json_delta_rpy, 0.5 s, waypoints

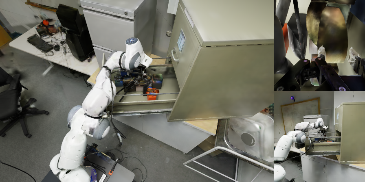R 766 -54 288, 24 -18 -95, 78 62 8, 42. Camera 108 -355 1104, 50 28 -82, 50 -87 0

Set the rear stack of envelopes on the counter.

{"arm": {"position": {"x": 0.2, "y": -4.0, "z": -8.6}, "rotation": {"roll": 0.4, "pitch": -0.9, "yaw": 1.0}, "grip": 0.86}}
